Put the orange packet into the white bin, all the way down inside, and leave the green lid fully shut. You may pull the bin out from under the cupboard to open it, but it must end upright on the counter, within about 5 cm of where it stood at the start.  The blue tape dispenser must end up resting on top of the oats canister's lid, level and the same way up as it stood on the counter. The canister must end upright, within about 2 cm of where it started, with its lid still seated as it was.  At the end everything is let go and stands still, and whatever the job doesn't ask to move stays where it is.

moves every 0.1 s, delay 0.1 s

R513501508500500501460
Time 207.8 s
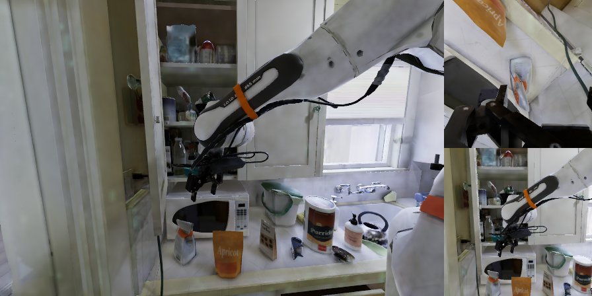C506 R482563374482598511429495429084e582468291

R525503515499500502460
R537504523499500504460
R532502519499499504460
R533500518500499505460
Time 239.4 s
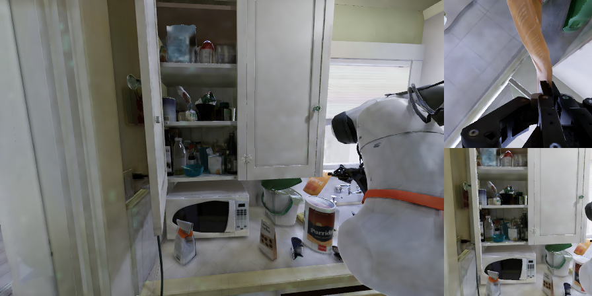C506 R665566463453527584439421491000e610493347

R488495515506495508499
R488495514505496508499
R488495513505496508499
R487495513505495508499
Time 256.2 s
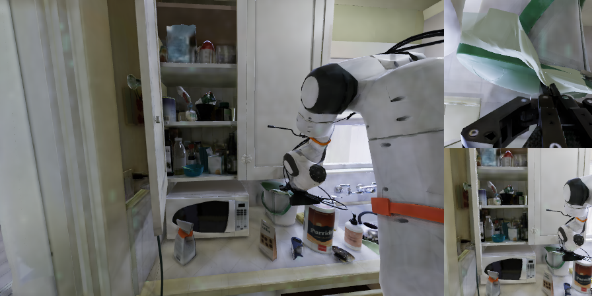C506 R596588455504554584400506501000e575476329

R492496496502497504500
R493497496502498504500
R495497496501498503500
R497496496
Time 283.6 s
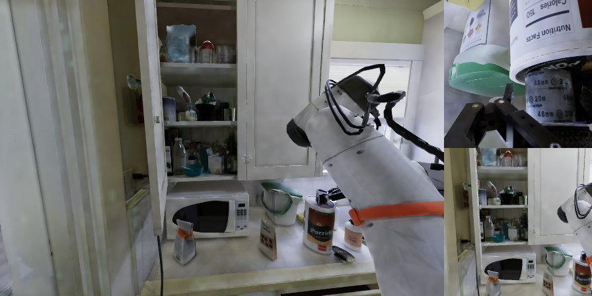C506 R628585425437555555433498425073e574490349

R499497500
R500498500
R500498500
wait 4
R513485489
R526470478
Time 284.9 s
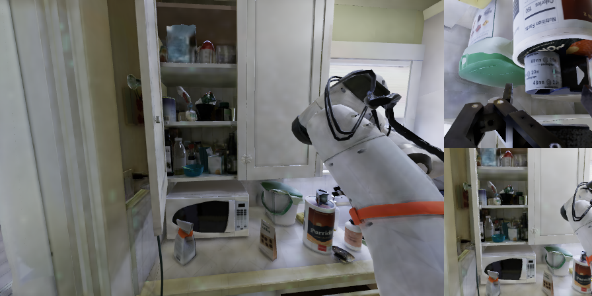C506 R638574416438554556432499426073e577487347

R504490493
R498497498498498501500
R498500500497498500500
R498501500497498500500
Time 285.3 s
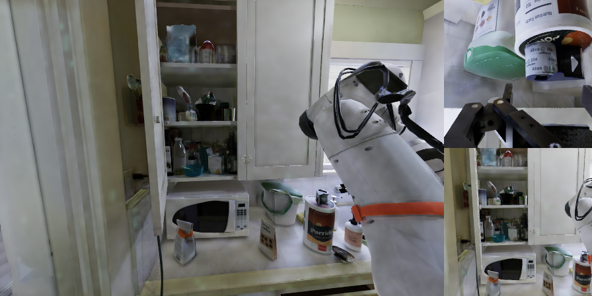C506 R641570413437553557432499427073e580485344

hold
R502499500
R504499500
R504499499
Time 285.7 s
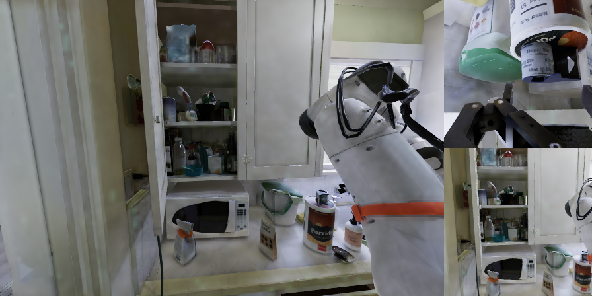C506 R640570414436554555434497425073e580484343

R503500499
hold
hold
hold
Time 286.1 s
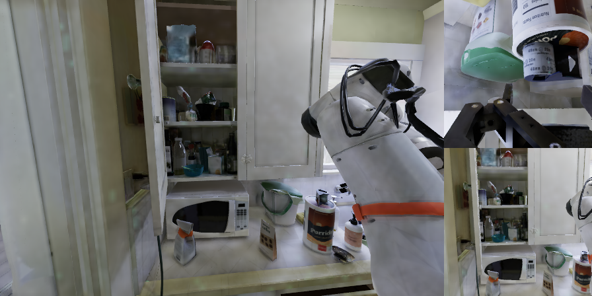C506 R641570413437554555433497426073e581484343

hold
hold
hold
hold
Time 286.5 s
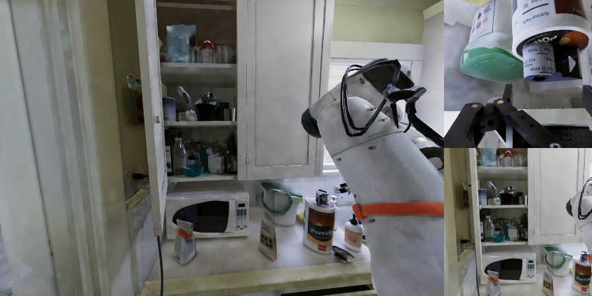C506 R641570413436554555433497426073e581484343

hold
hold
hold
hold
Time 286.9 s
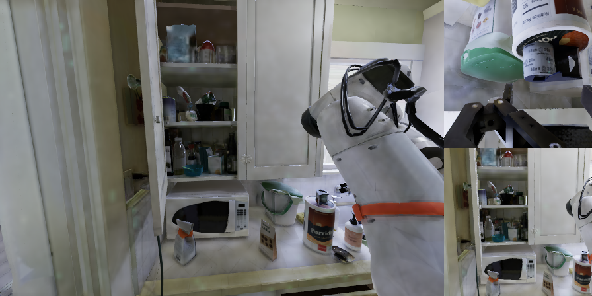C506 R641570413436554555433497426073e581484343

hold
hold
hold
hold
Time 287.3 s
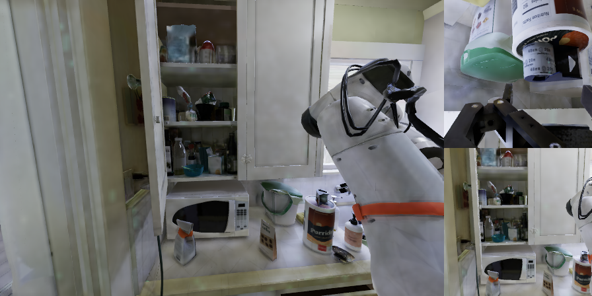C506 R641570413436554555433497426073e581484343

done
